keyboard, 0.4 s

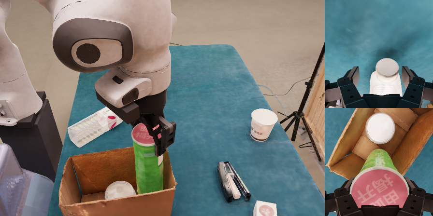R -33 452 444, -1 100 3, -68 -3 73, 63. L -127 623 789, -43 81 -39, 70 3 -71, 62. Camera 660, 0 63 77, 100 1 0

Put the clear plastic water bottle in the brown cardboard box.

R> a1 f9 x40
